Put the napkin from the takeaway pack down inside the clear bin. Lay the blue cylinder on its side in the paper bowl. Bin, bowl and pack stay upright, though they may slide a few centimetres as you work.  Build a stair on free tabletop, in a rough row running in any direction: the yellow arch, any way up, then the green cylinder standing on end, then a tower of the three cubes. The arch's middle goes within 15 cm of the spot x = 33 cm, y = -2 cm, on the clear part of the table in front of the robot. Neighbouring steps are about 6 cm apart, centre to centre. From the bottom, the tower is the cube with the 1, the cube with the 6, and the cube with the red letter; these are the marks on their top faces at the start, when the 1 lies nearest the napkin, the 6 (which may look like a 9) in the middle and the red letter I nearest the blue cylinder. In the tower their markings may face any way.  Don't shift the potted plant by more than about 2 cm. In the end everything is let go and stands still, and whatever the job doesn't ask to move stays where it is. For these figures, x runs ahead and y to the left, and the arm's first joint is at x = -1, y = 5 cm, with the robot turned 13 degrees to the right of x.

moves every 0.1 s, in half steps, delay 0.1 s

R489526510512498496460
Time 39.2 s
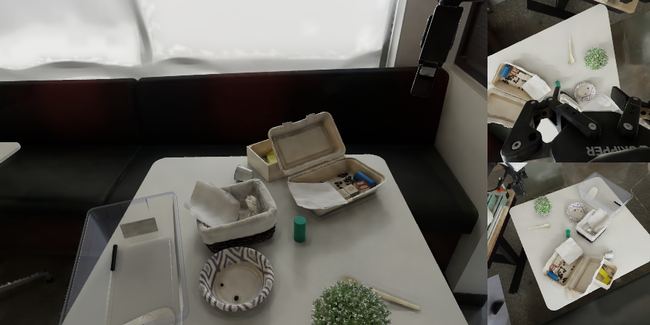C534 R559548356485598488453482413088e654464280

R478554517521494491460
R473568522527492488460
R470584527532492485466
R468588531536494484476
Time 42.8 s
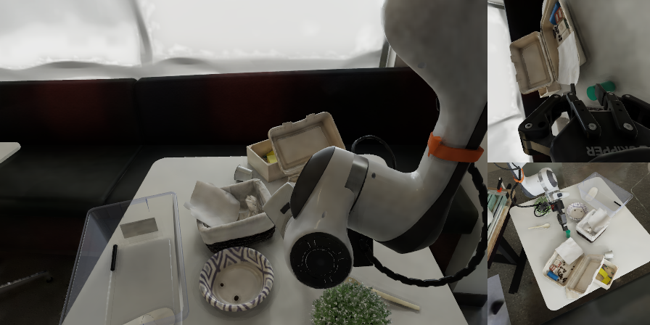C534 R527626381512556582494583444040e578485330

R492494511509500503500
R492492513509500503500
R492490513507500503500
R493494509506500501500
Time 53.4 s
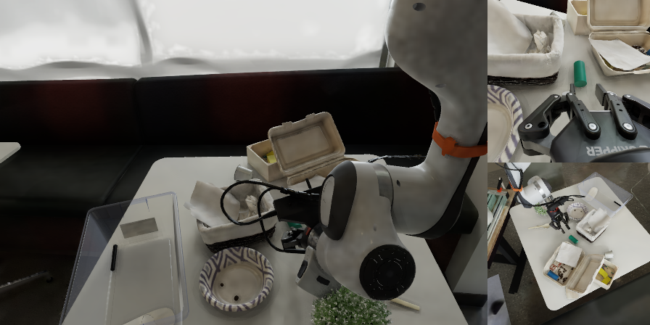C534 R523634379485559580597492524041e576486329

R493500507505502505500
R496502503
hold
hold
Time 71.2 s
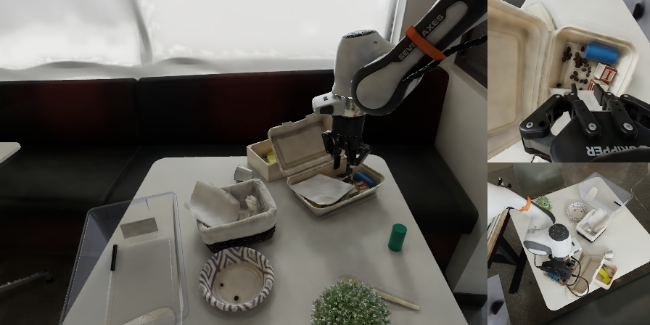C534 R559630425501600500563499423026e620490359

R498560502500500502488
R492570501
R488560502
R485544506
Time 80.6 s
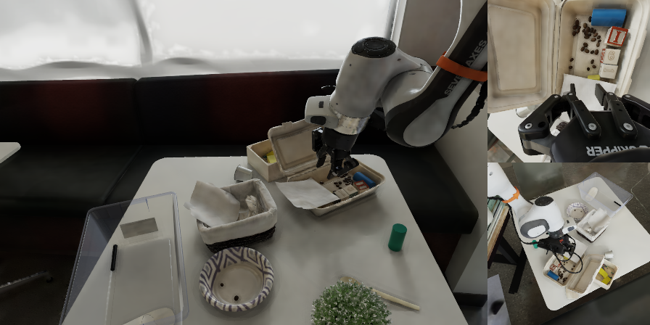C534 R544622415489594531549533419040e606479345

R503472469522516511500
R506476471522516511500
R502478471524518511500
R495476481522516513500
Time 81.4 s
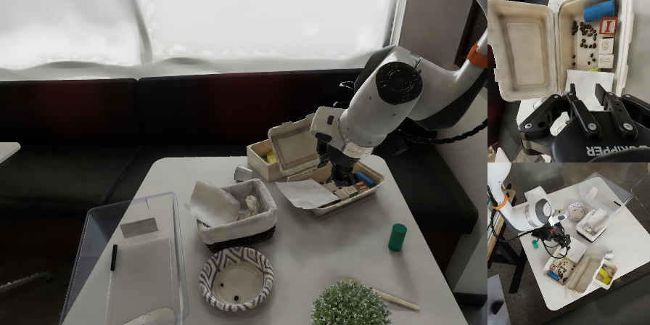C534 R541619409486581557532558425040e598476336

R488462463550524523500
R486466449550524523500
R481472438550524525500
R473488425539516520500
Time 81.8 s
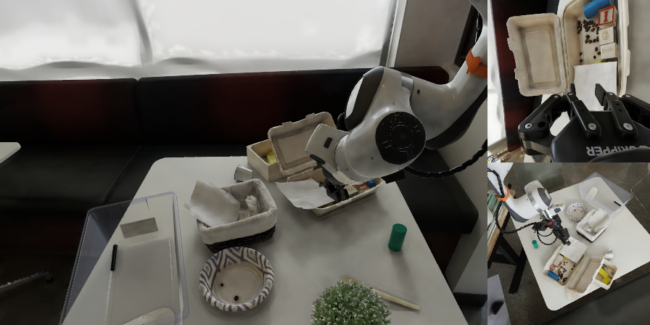C534 R538618404489565575517576437040e594475331

R467502418529512516500
R472516423520510511500
R482516446514508510500
R485518456509506507500
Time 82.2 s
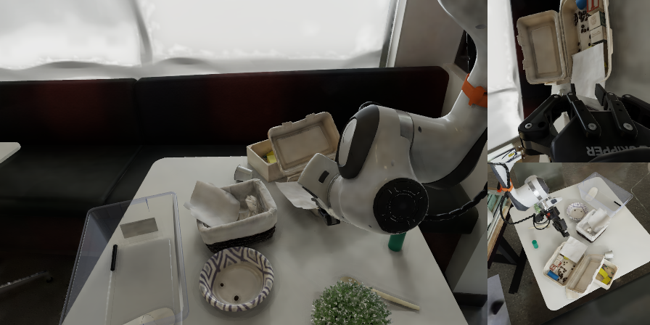C534 R531620392488556582511583445040e589476328

R488516463507504507500
R489514467505504505500
R486510472505504505500
R486508476505504505500
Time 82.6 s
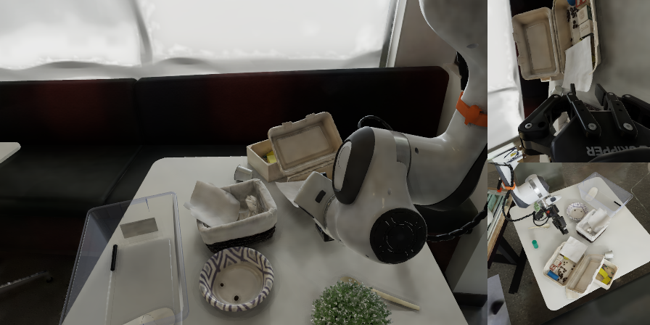C534 R530623386489556582511583445040e585479328

R485504480507504507500e478510489
R487504482507502507500e480510489
R487504484505502507500
R490504485505502505500
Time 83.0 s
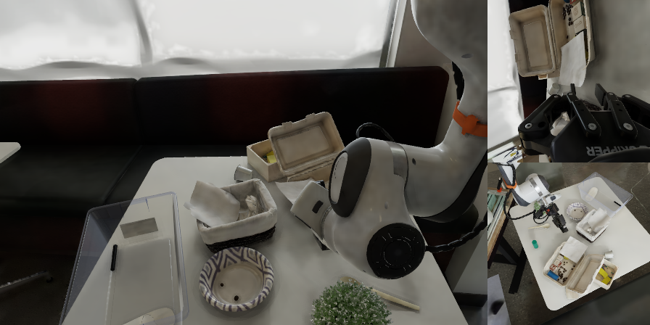C534 R528625383488555583510583446040e583480327

R490502489505504505500
R493500495505504505500
R496496499505504505500
R496494501507504505500
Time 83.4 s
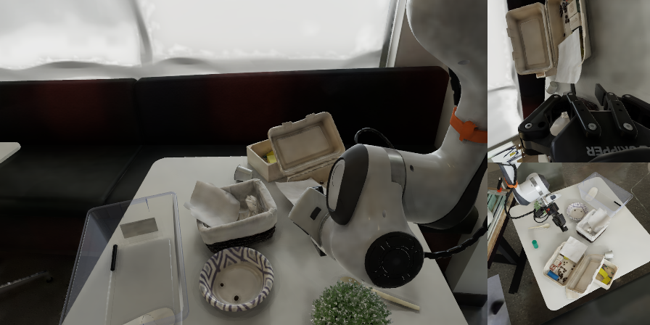C534 R527626381489556582510583445040e582481327

R498494502507504505500
R498494502507502505500
R498494500505502505500
R498494500505502505500
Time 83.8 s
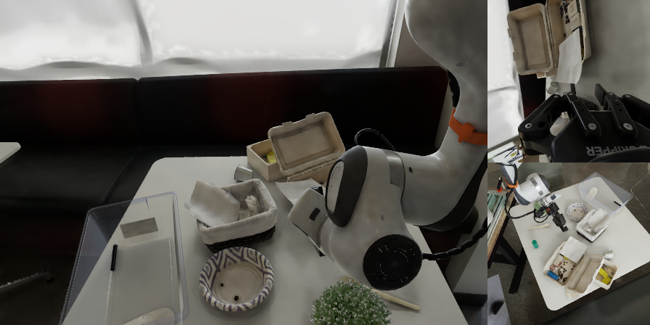C534 R527626382489554583509584446040e581481327

R498496500
hold
hold
hold
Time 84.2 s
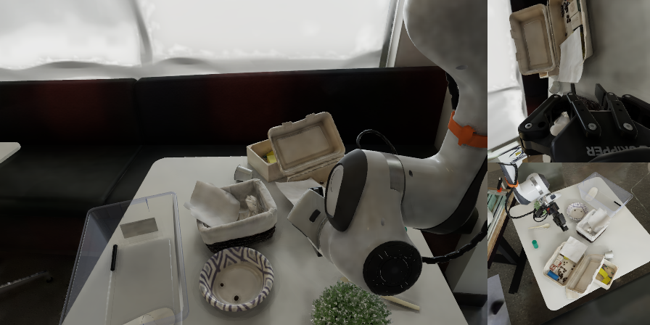C534 R527625382489553584507585448040e580481326

hold
hold
R502512524
R498522543
R496524543
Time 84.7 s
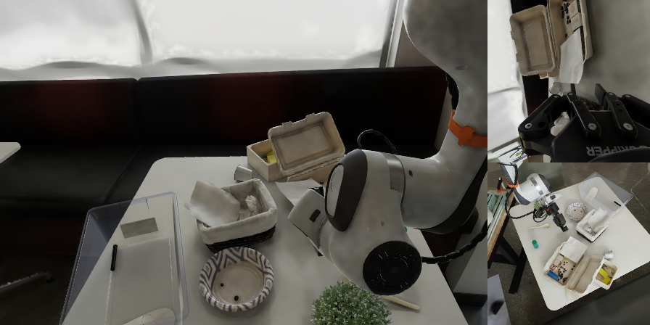C534 R528626383490552585507585448040e580482327

R489530546
R486534543
R484534541
R485532537496496501500
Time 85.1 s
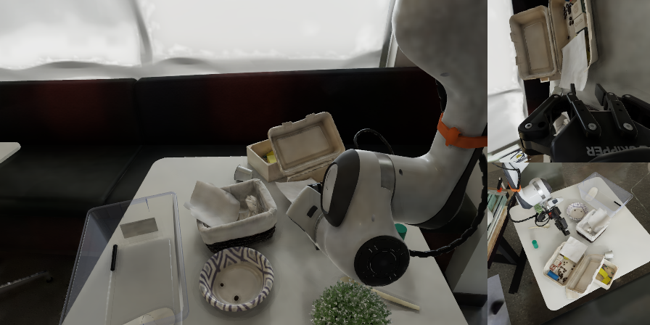C534 R528628390490551585507586449040e579485330

R485530533494496501500
R486526526494496501500
R485524522494496501500
R487522520494496501500
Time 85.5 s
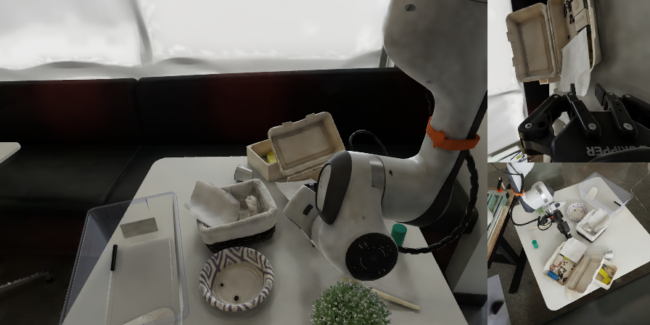C534 R527631394491551586507586450040e577488332

R487522518494494501500
R489520518494494501500
R490516514494494501500
R491514509492496501500
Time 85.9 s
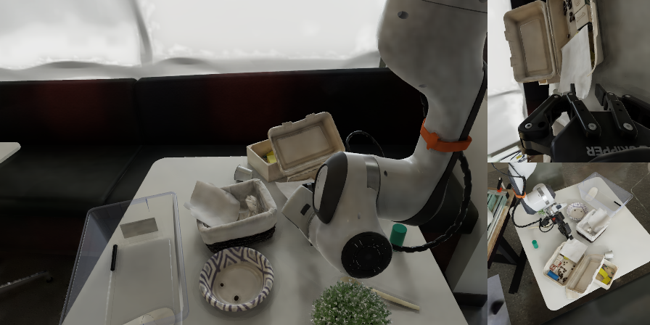C534 R526632396491551586507586450040e577489334

R491512505492496501500
R490510503494496501500
R492508503494496501500
R492508501494496501500
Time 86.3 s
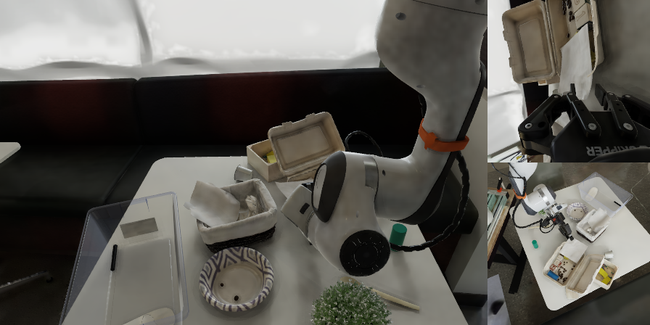C534 R526633396490551585507586449040e577490334

R494508503494496501500
R496504503
hold
hold
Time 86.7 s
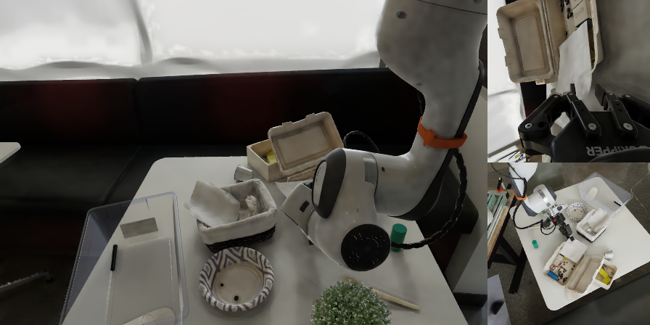C534 R526634397489553584507585447040e577490335

R497500496
R497500496
R497500496
hold
hold
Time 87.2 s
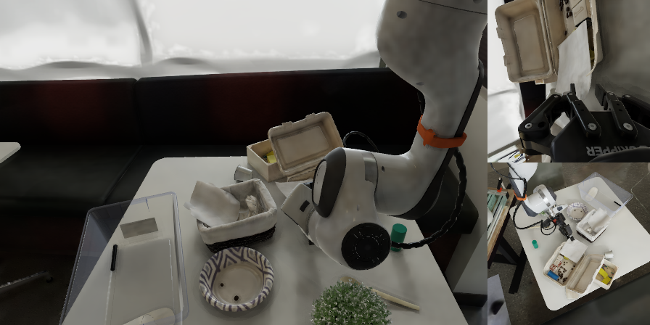C534 R525634397489554584507584447040e577490335

hold
hold
hold
R500498500502500500460
R500498500502500500460
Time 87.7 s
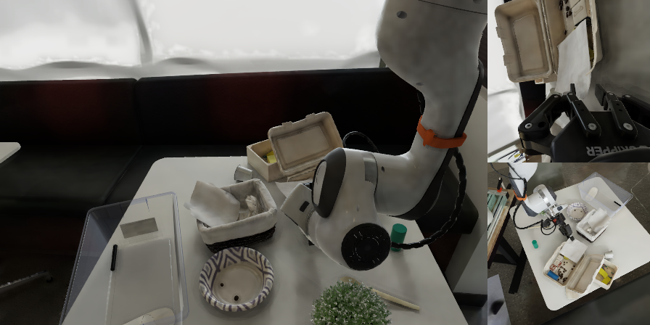C534 R525634396488554584507584447038e577490335

R502498500502500500464
R502496502502500500474
R502496502502500500484
R502498500500500500490
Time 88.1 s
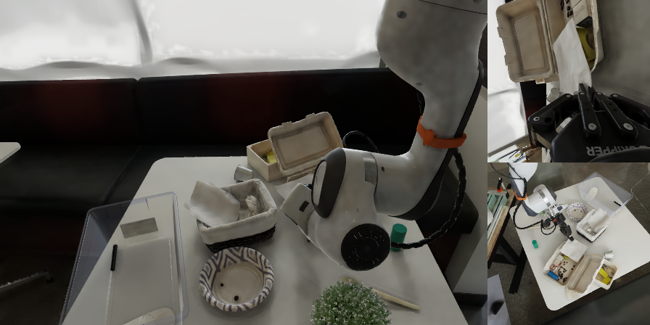C534 R525634397488553584507585448009e577490335

R504480497500500500491
R503460495498500500491
R495418493498500498492
R490382485
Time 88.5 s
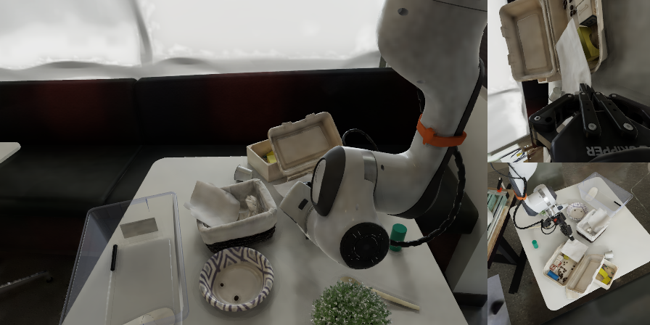C534 R524630398488551585507586449006e579487334

R487356478496500499494
R488340473496502499495
R481336468496502499495
R477342465
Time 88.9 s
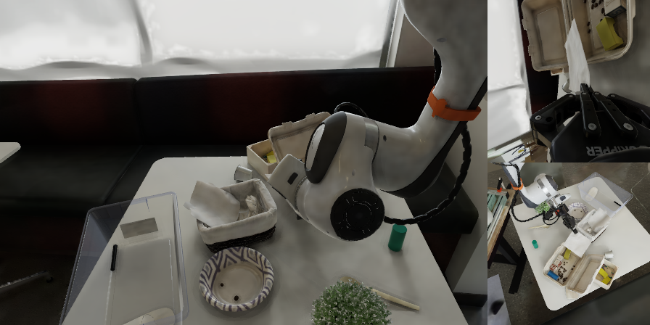C534 R517611397487552585507586449004e586478327

R453364455493502497496
R433386447493500497496
R423424445491500497496
R413454448491500497496
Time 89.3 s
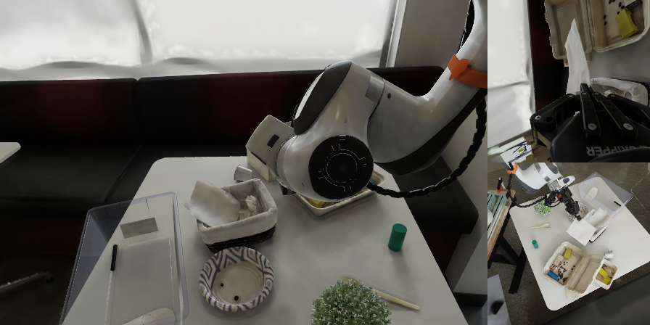C534 R508593391487553584508585448004e592471319

R414478454491500497496
R413492460491500497496
R410504463491502497496
R408510465493502495496
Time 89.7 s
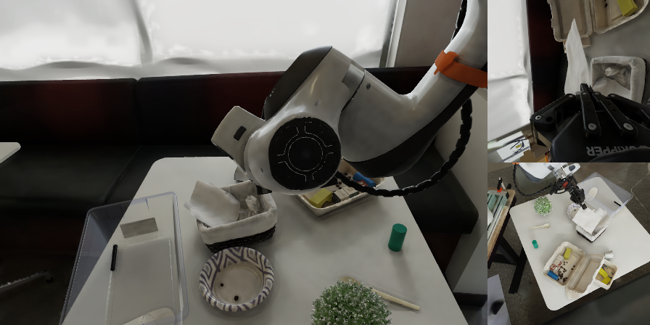C534 R495590384485556582510583445004e589472318

R406512466493504495496
R404512464493504495496
R404512464493504497496
R402512464493502497496
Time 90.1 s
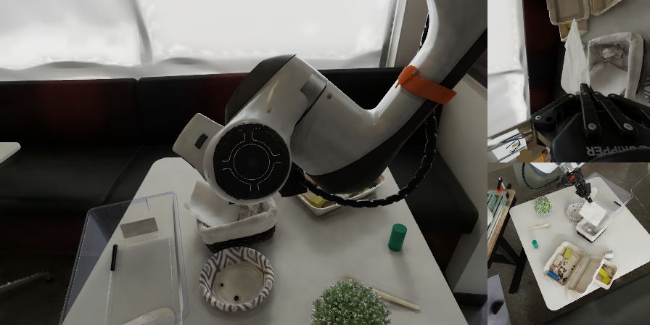C534 R482590378485558580511582444004e583477319

R402510464493502497496
R402510466491504495496
R402510464491504495496
R402510464491504495496
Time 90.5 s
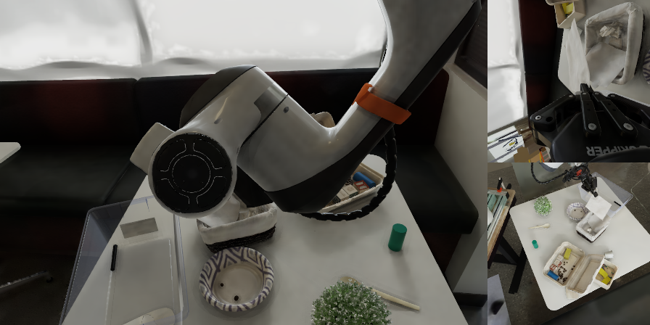C534 R469591373484560579513580442004e575483320

R401510462493502495496
R401512462493502495496
R399512461493502495496
R399512461491504495496
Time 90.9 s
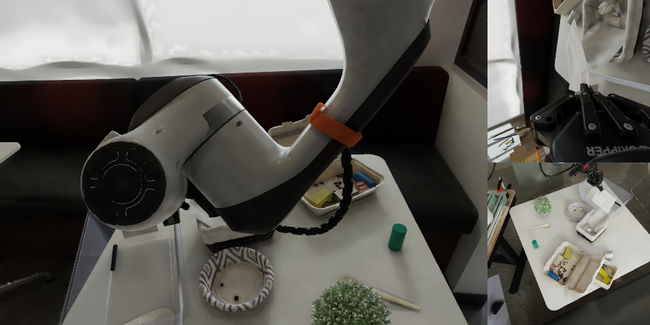C534 R455592367484561577514579440004e568490320

R399512461491504495496
R399510461491504495496e435584471
R404510464491502495496e439584469
R425508473493502497496
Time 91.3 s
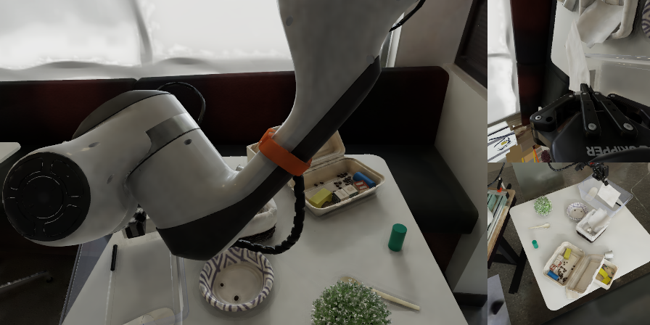C534 R443593363484564576515577438004e562498319

R434506478495502497496
R445506482
R449502483495504497496
R455502482
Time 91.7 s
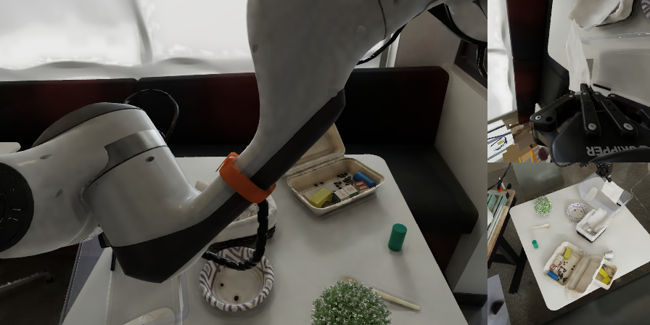C534 R434594359484565574516576437004e556507316

R461500484
R465500483
R471500484
R474498486
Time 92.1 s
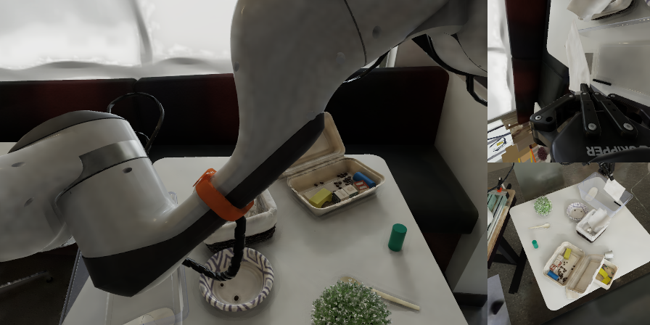C534 R429595358485565574516576437004e553513314

R476498485496502499496
R476498485
R482496487
R488496488
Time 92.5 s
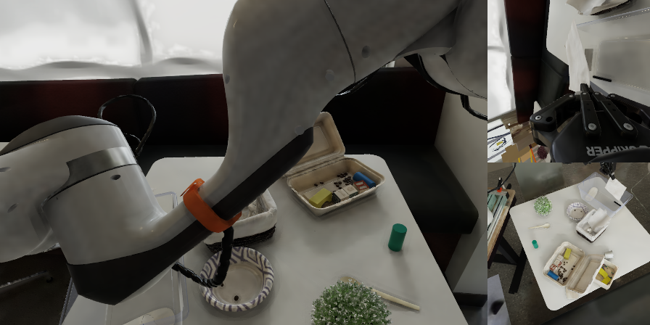C534 R426595357485566574516575436004e552516313

R492496487
R496496488
R498496488
R498496488
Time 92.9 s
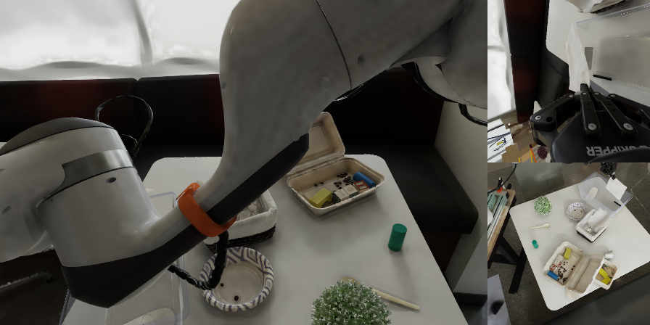C534 R426595357485566574516575436004e551518312

R499494490
R497496494
hold
hold
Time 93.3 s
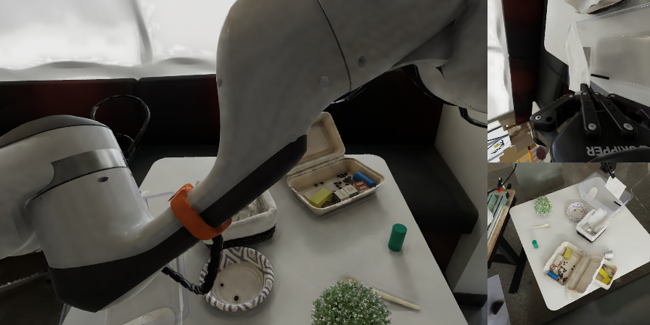C534 R425594355486567573516574435004e551518311

R501502504
R501502504
hold
hold
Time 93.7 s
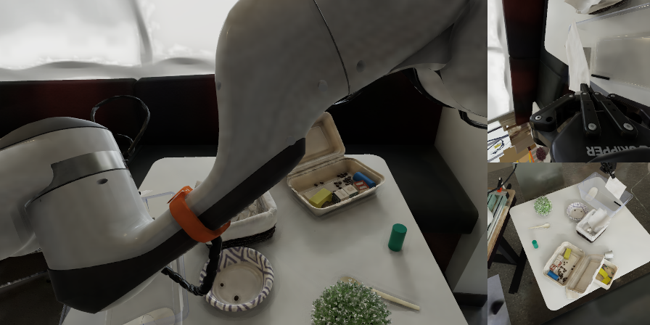C534 R425595356486567573516574435004e550519311

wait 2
R506528497
R511558494
R513568494
R513584494
R509590493
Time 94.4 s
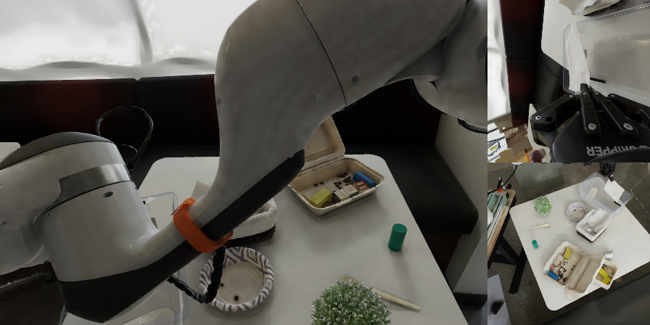C534 R427603355488568573518573434004e550522311

R507578495501500506496
R501580496503500506496
R498576498503498508496
R490570501503498510496
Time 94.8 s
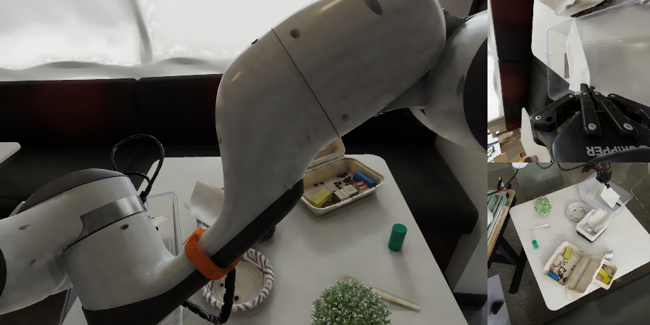C534 R430616354490569572519572433004e549527311

R486550502503498510496
R484540504503498510496
R482532503505498509496
R482530503505498509496
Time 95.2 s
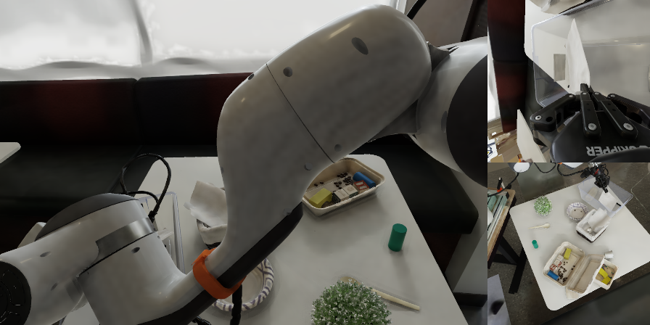C534 R431623354490569572519572433004e548532311

R482530503506498511496
R482526503504498512496
R484524504503498510496
R484520504503500510496
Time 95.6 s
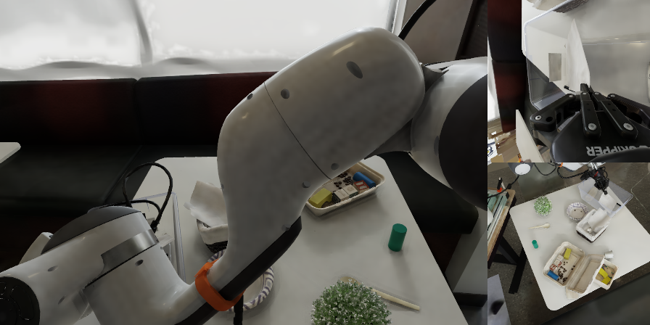C534 R430628354489569572519572434004e548535310

R484518504503500510496
R484518502503498510496
R486514502505498509496
R486508502505498509496
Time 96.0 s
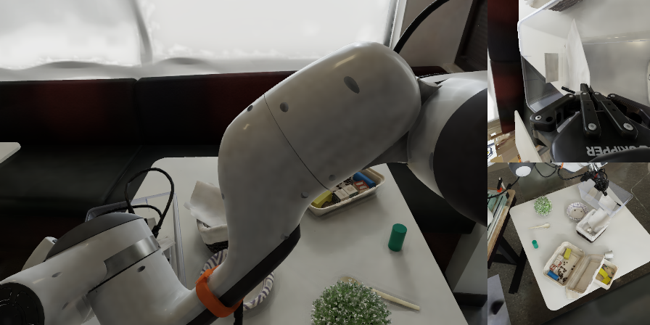C534 R430630354490569572519572433004e547538310

R486504504505498509496
R486500504503498510496
R486500504503498510496
R486500504503498510496
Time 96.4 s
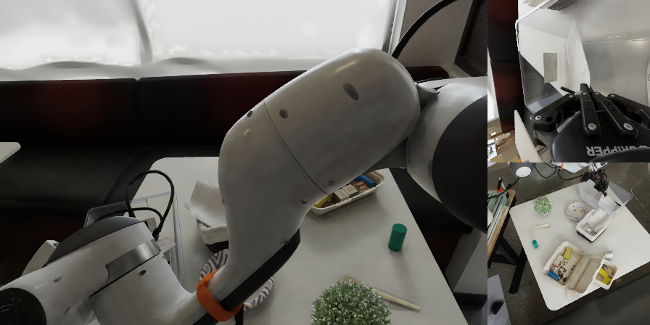C534 R430631354489568572518573434004e547539310

R490502503503500508496
R494502503
R498502500
hold
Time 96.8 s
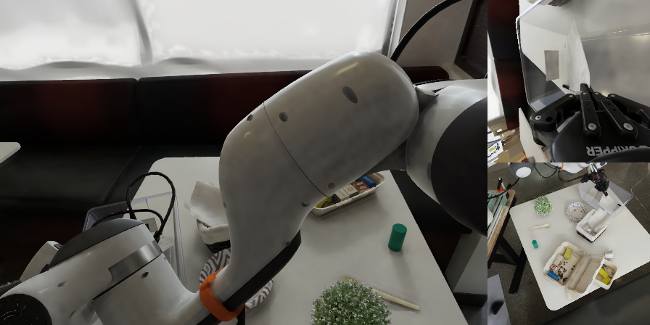C534 R428631354486567573516574435004e547539310

hold
hold
hold
R500500500500500498540
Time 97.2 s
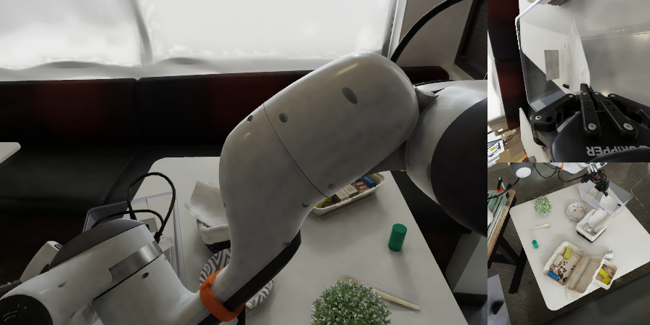C534 R428631354486567573515575435004e547539310

R500500500500500498540
R500500500500500498540
R502500500500498498536
R502500498500498498526
